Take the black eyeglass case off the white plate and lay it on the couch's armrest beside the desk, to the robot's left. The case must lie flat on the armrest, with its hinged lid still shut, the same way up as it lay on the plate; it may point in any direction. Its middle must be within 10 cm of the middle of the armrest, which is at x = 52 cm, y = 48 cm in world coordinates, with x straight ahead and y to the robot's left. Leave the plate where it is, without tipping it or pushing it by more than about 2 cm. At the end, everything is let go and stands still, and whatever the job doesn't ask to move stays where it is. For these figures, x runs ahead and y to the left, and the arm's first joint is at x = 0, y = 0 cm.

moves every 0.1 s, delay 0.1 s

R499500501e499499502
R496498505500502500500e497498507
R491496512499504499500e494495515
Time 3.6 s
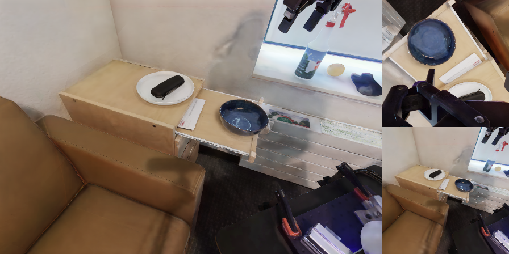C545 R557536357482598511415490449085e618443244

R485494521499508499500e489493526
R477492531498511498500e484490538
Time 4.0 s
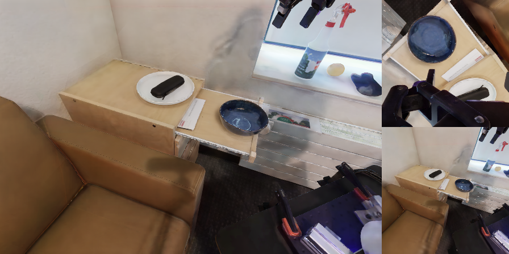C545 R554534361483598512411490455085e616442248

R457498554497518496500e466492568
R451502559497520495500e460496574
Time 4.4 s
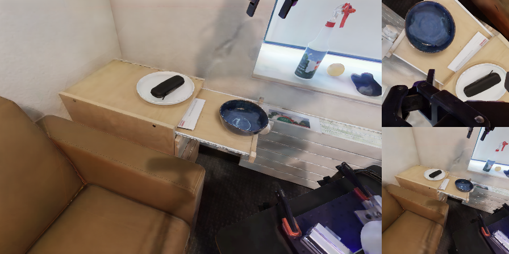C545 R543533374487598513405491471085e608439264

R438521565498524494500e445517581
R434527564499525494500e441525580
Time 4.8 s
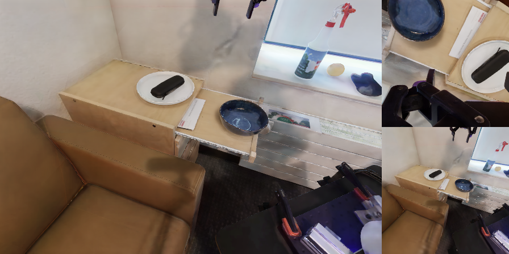C545 R522541392494599516400494497085e592444287

R433545554502526494500e436549566
R435549549503526494500e437556560
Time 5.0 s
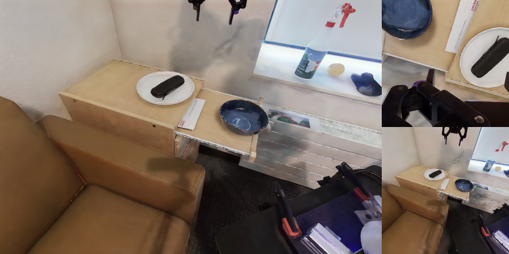C545 R515545397497599517400496507085e585448294

R437552544504525495500e439561553
R440554538505524495500e442565546
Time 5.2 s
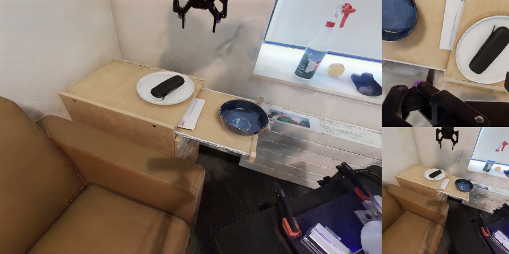C545 R505553403500598518402497519085e577455302

R445554533506523496500e446567538
R449553528506522496500e450567531
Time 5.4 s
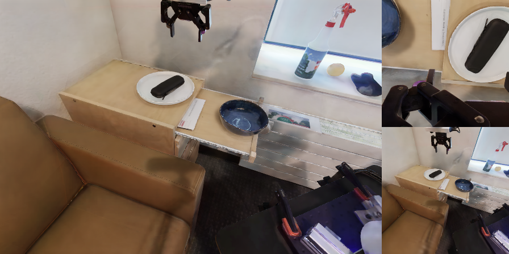C545 R494564408504598521405497533085e568465309

R455550523506520496500e455566525
R461545518507518497500e461562519
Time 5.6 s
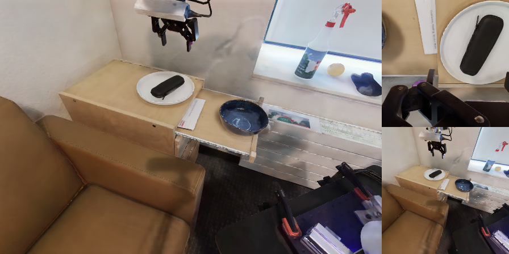C545 R489571409506597522408497540085e563471312

R467540515507516497500e468557514
R473532512506514497500e474549510
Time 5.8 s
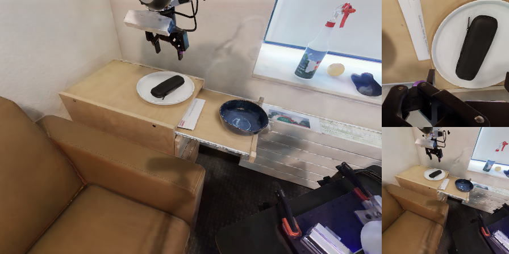C545 R483578411509597524412496547085e558479314

R480523510505511497500e480541508
R487513509504508498500e486530505
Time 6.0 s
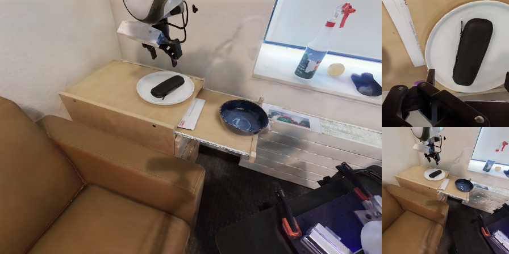C545 R479584411511596526415495552085e554485315

R494505508502505498500e491520503
R499499507501504498500
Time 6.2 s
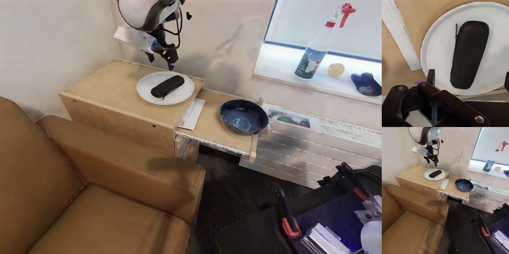C545 R476587412511596527416494554085e552488316

R501496505501503498500
R501496503501502498500
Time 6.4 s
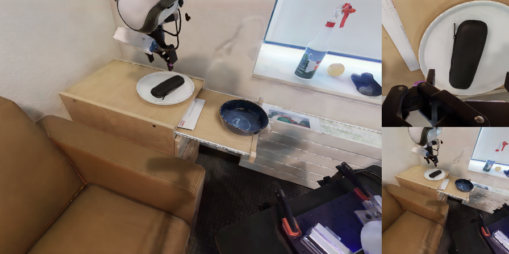C545 R476587413511595528417494555085e552490316

R501497501500502498500
R501498501500502498500
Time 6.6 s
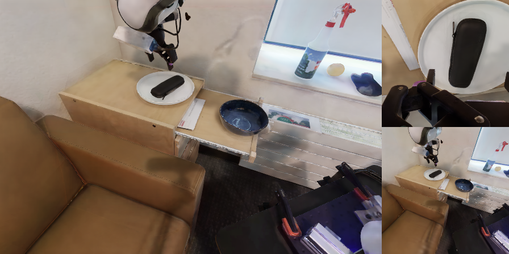C545 R476587413512595528417494555085e552490316

hold
hold
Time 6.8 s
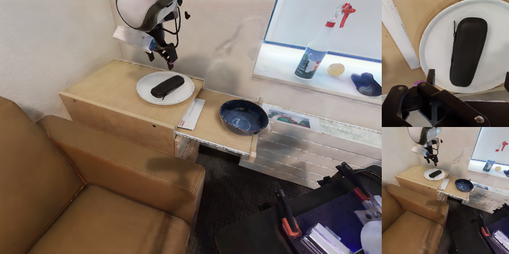C545 R476586413513595528417495556085e552490316

hold
hold
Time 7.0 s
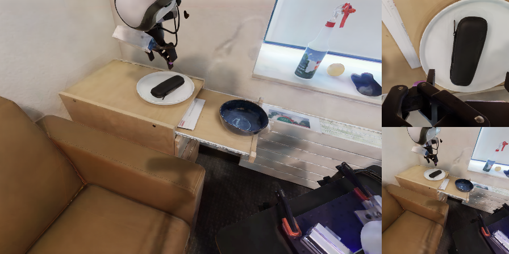C545 R476586413514595528418495557085e551491316

hold
R501509505501500500500
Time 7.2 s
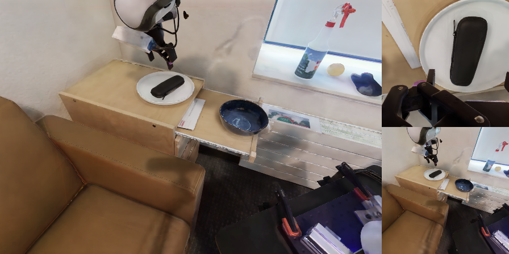C545 R476587413514595528418495557085e551491316

R501518510
R502533517503501501500
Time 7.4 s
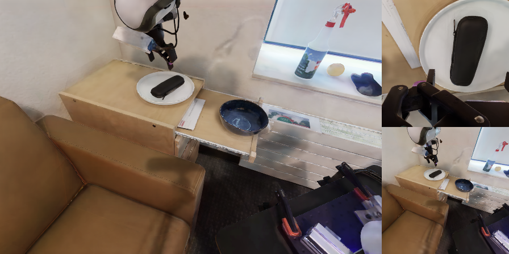C545 R477587414514595528418495557085e551492317

R501544524505501503500
R501552529506501504500
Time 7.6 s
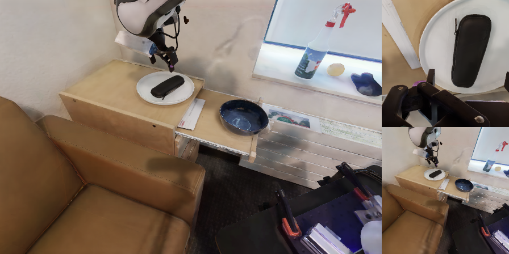C545 R478592415515595528418496558085e550495318

R501555532506500505500
R502550530505500504500
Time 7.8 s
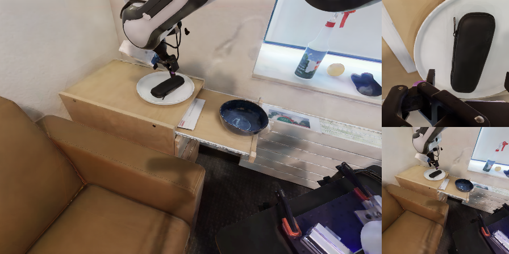C545 R479599418515594530419494558085e550500319

R502544529504499504500
R500535526503499503500
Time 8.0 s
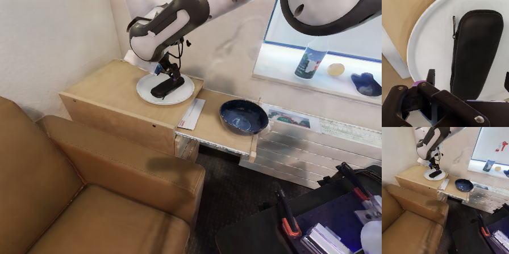C545 R480608421514594531419493559085e549506321

R498528524503499503500
R497522521503498503500
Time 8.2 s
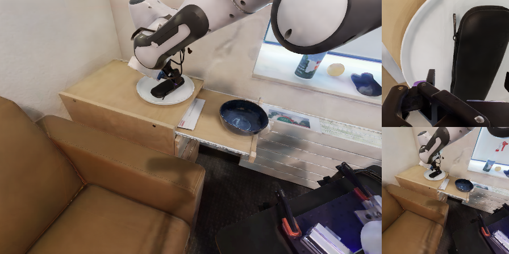C545 R481613424514594532420492559085e550512322

R498518518502498503500
R498514515502498502500
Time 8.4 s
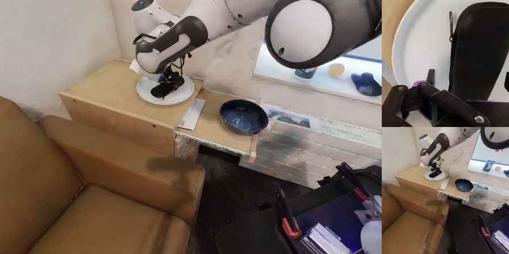C545 R481617426514594533420491559085e550517323

R499511513501498502500
R499507511
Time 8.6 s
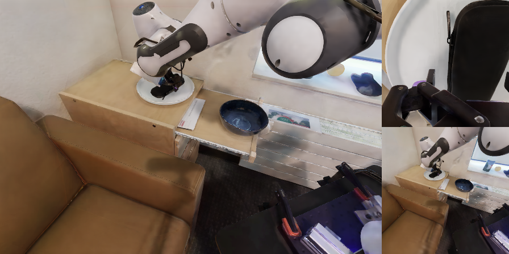C545 R481619427513593533420490559085e550521324

R500505509
R501503507
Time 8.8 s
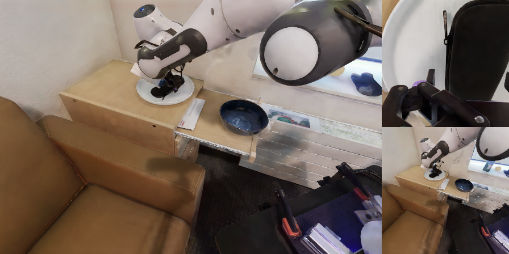C545 R480621428513593534420489559085e551524324

R501501506
R502500505
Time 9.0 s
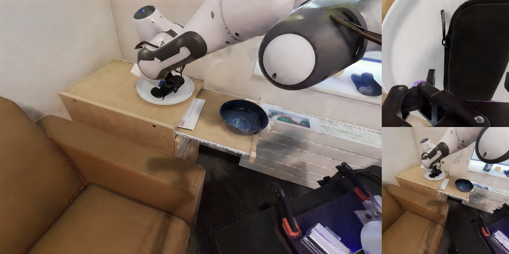C545 R480621429513593534420489559085e551525324

R502499504
R502499504
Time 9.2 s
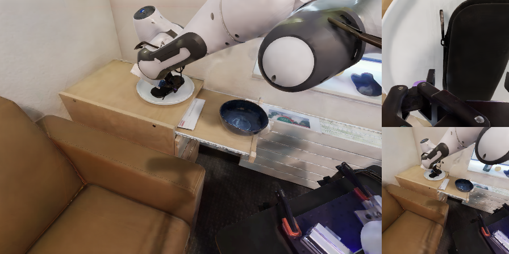C545 R480621429513593535420489559085e551526324

R503500503
R502500503
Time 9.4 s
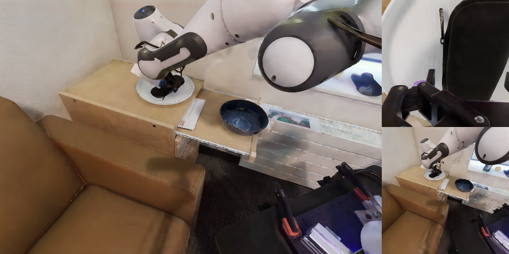C545 R480621430512593535420489559085e551526324

hold
hold
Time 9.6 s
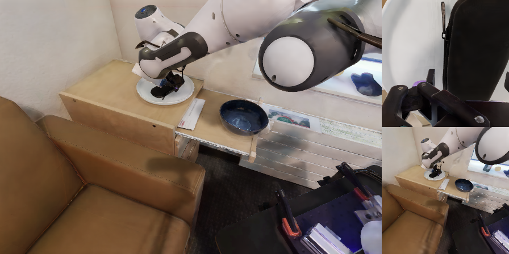C545 R481621431512593535419489558085e551526324

R498501498
R498501497
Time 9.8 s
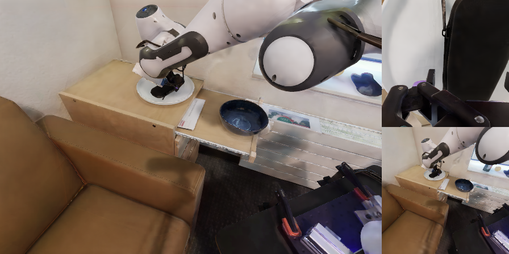C545 R481621431512593534419489558085e552526325

R498501498
hold
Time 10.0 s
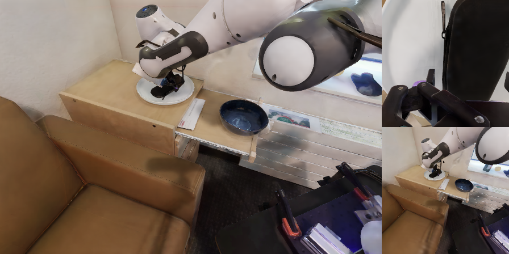C545 R481621430512593534419489558085e552526325

hold
hold
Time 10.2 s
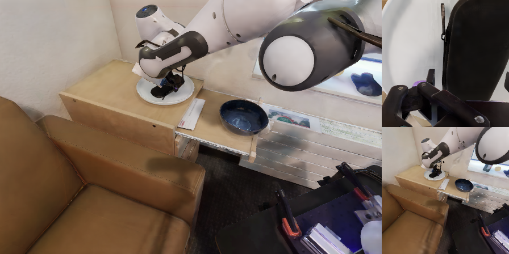C545 R481621430511593534419489558085e552526325

hold
R501499500500500500460
R501499500500500500460
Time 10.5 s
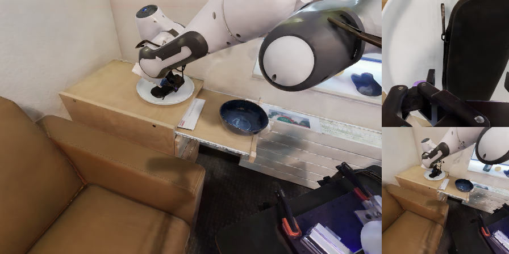C545 R481621430511593534419489558084e552526325

R501499500500500500460
R501499500500500500460
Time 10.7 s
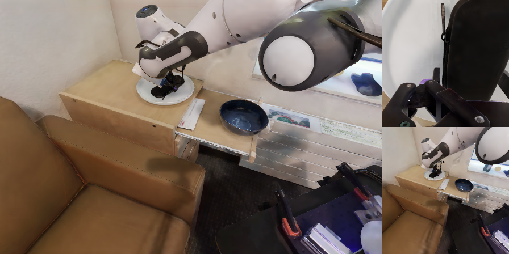C545 R481621430511593534419489558069e552526325

R501499500500500500460
R501499500500500500460
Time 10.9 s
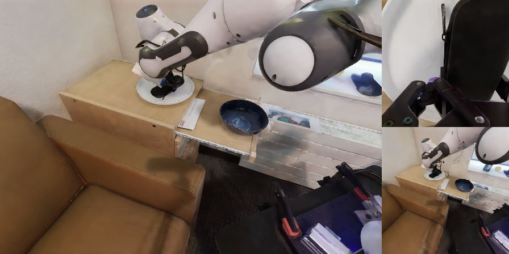C545 R480621430511593534419489558057e552526325

R501500500500500500460
R501500500500500500460
